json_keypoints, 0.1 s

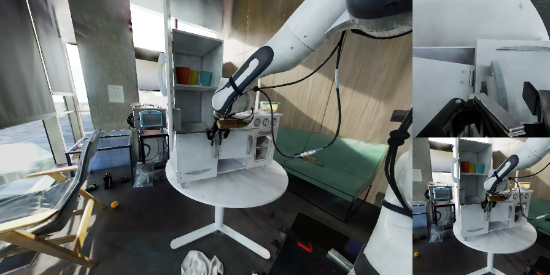R 621 -110 -148, 26 -9 -96, 34 94 0, 47. Camera 134 409 88, 71 -65 -28, -67 -74 3
{"arm": {"points": [589.3, -99.4, -32.8, 609.2, -141.5, -148.4, 631.9, -78.5, -148.0]}}

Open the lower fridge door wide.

{"arm": {"points": [599.6, -105.2, -37.1, 618.8, -149.0, -152.2, 643.3, -86.0, -152.2]}}
